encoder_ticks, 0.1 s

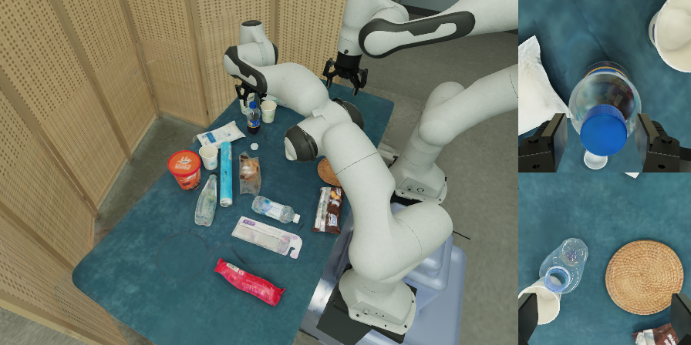R joints 0 -41 0 -154 0 113 46, 326 -254 312, -1 0 -100, -100 2 1, 85. L joints -31 67 -11 -34 11 100 -32, 662 -200 159, 0 1 -100, -77 -64 -1, 45. Camera 106 699 997, 32 -55 -78, -86 -50 0
2044,1585,2047,294,2045,3331,2572,85,1700,2805,1922,1656,2171,3182,1686,45

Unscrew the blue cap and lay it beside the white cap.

2044,1585,2047,294,2045,3331,2572,85,1703,2799,1923,1645,2160,3191,1697,45
